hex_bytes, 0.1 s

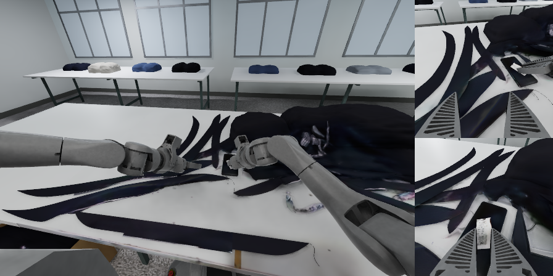R 117 563 668, -17 72 67, 97 0 25, 29. L -96 495 596, 32 64 69, 91 0 -42, 103. Base. Camera 593, -1 52 85, 100 2 0

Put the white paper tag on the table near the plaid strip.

83681A76E7FF80480CC90800800800800800800217800800800
